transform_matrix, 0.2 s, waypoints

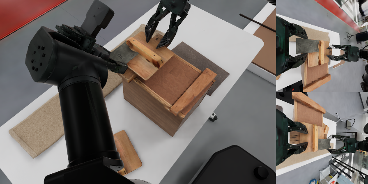R 550 -25 246, 3 68 -74, 100 1 6, 38. L 587 109 246, 6 -64 -77, -100 -2 -6, 64. Camera 234 389 780, 36 -38 -85, -73 -68 0
right matrix: -0.048 0.998 0.032 0.550 0.737 0.014 0.676 -0.025 0.674 0.056 -0.736 0.246; gripper: 0.038
left matrix: -0.020 -0.998 0.055 0.587 -0.768 -0.020 -0.640 0.109 0.640 -0.055 -0.767 0.246; gripper: 0.064

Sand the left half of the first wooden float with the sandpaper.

right matrix: -0.052 0.998 0.029 0.550 0.736 0.019 0.677 -0.026 0.675 0.057 -0.735 0.243
left matrix: -0.019 -0.998 0.051 0.566 -0.759 -0.019 -0.651 0.108 0.651 -0.051 -0.758 0.247; gripper: 0.053
